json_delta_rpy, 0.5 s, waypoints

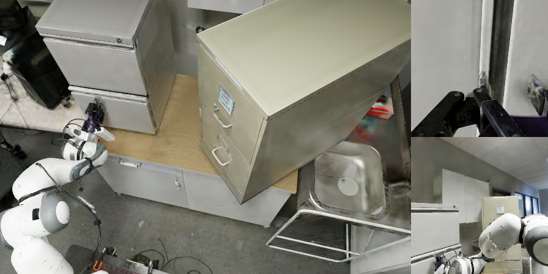R 778 296 309, 97 8 23, 23 0 -97, 50. Camera 96 -424 1420, 49 14 -86, 28 -96 0

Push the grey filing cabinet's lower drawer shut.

{"arm": {"position": {"x": 31.9, "y": 4.1, "z": 1.7}, "rotation": {"roll": 0.9, "pitch": -0.7, "yaw": 0.7}}}
